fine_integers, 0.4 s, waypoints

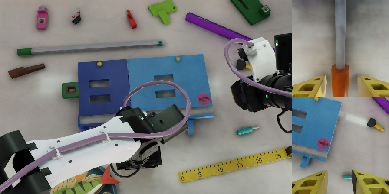R 323 -245 178, 46 18 -87, 35 -94 0, 27. L 216 -14 16, 8 1 -100, 7 -100 0, 36. Camera 3 2 859, 40 -5 -91, -3 -100 4
32291,-24498,17829,-29014,-5254,-7715,2672,21614,-1409,1601,-31312,-1158,-1230,3555

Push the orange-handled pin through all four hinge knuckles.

32278,-24493,17813,-29006,-5240,-7736,2614,21822,-1200,2160,-31297,-1167,-1086,3658
